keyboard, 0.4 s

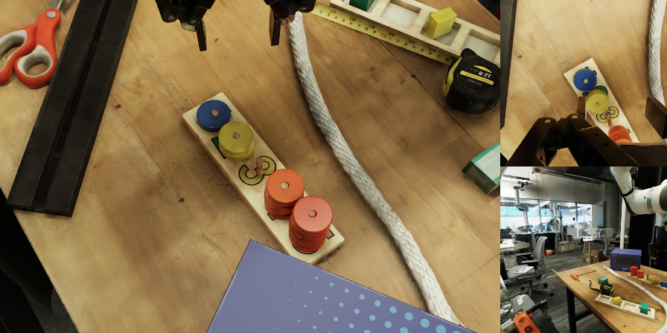R -10 438 368, 0 100 0, 100 0 9, 58. Camera 571, 0 88 47, 100 0 0

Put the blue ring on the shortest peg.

> a1 f1 s1
